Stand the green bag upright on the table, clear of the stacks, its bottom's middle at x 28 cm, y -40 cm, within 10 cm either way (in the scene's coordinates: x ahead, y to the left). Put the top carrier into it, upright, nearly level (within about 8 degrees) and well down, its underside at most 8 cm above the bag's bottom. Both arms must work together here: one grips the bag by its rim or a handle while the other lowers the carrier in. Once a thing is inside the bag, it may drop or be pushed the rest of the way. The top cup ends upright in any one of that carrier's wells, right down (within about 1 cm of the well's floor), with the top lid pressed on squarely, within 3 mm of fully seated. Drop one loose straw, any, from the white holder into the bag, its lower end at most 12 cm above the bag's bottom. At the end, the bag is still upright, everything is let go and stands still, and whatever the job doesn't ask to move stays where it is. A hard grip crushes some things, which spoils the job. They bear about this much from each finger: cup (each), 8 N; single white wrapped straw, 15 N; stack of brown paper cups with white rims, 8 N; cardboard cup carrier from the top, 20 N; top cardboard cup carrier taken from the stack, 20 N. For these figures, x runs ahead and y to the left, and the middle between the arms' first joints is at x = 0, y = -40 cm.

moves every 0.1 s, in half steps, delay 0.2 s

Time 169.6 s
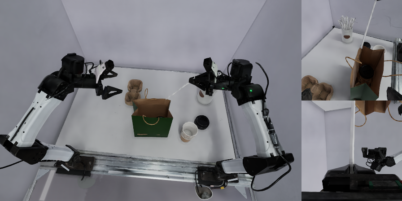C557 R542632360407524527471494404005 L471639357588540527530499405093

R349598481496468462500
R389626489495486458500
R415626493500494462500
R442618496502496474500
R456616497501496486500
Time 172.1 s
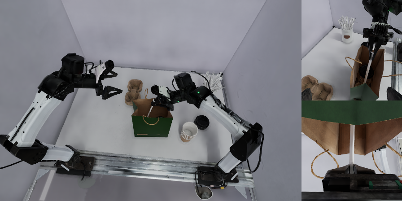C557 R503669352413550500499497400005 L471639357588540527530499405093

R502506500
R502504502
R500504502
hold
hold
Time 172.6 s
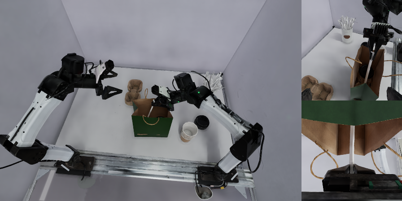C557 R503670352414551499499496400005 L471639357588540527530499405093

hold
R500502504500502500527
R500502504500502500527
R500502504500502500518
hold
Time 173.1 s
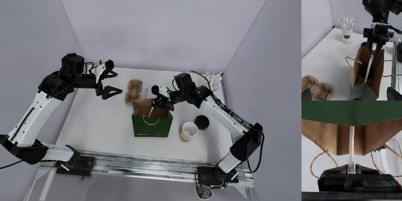C557 R503670352414551499499496400022 L471639357588540527530499405093

hold
hold
R520498503500506500500
R542494503500510502500
R570486504500514504509
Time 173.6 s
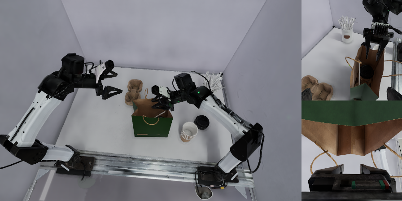C557 R503670352414551499499496400031 L471639357588540527530499405093

R589470507504518508509
R591464511504518508506
R588468505502518508500
R584476501500514508500
R582488497496512506500
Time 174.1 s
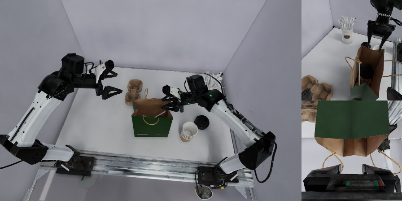C557 R517668352414550509488498401040 L471639357588540527530499405093

R558494494496506504500
R546494491496504504500
R539498490494502504500
R542500491494502504500
R542496493494502504500
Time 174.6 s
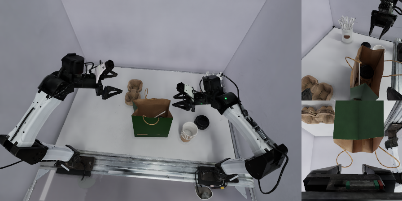C557 R530665354414548519478499402040 L471639357588540527530499405093

R533494490496500504500
R521498489494498504500
R517500489494498502500
R517500489494498502500
R519500491494498502500
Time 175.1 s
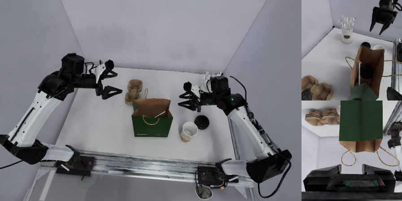C557 R537663354415547523474499404040 L471639357588540527530499405093

R521498491
R519498491496498504500
R513498489496498504500
R507498490496496504500
R503498490496496504500
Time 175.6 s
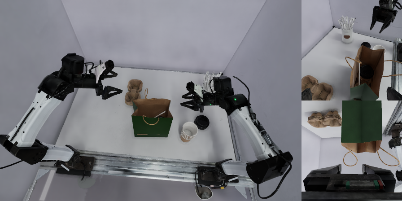C557 R540663355415547524472498404040 L471639357588540527530499405093

R502500492496496504500
R504502494496496504500
R504500494496496504500
R502500496
R500500496
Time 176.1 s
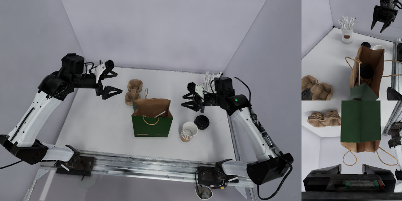C557 R540663354415546524472498404040 L471639357588540527530499405093

R498500496
hold
hold
hold
hold
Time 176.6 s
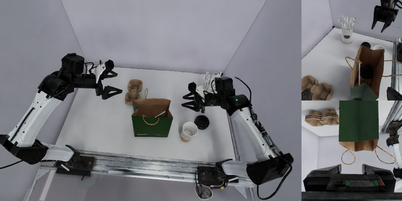C557 R540663353414545522474497404040 L471639357588540527530499405093

hold
hold
hold
hold
hold
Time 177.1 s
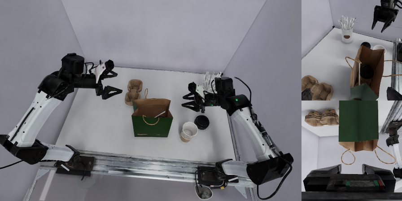C557 R540663353414545522474496404040 L471639357588540527530499405093

hold
hold
hold
hold
hold
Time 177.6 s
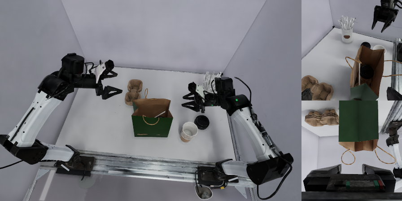C557 R540663353414545522474496404040 L471639357588540527530499405093

done
